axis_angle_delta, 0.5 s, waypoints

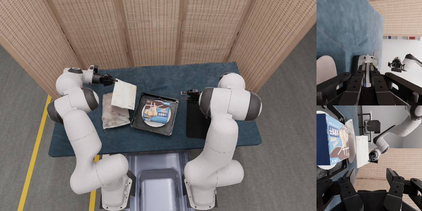R 486 -167 191, 11 99 -8, 2 8 100, 59. L 646 296 137, 2 -94 -34, 2 -34 94, 6. Camera -126 -23 1209, 47 1 -88, -1 -100 -2

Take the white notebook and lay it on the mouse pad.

right position: -0.3 0.8 0.5; rotation: 0.95 -0.31 -0.10 4.7
left position: -1.6 -7.2 4.4; rotation: -1.00 -0.07 -0.01 3.8; gripper: 0.0
